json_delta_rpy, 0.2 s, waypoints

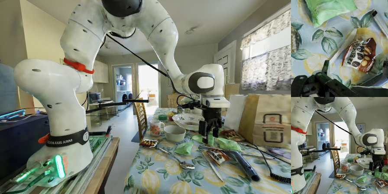R 604 28 96, 1 1 -100, 90 43 1, 88. Camera 278 -375 347, 6 99 -9, 100 -6 -3

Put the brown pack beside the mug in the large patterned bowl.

{"arm": {"position": {"x": 24.6, "y": -8.4, "z": -29.8}, "rotation": {"roll": -0.5, "pitch": 0.6, "yaw": -7.4}}}
